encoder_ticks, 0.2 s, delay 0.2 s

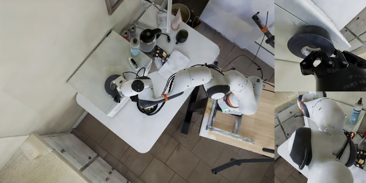R joints -1 52 31 -59 -33 133 16, 847 258 349, 45 13 -88, -24 97 2, 44. Camera 644 405 1620, 5 -17 -99, -95 -32 1
2039,2644,2403,1375,1676,3565,2235,44

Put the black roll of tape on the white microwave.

2046,2656,2390,1379,1663,3583,2240,5
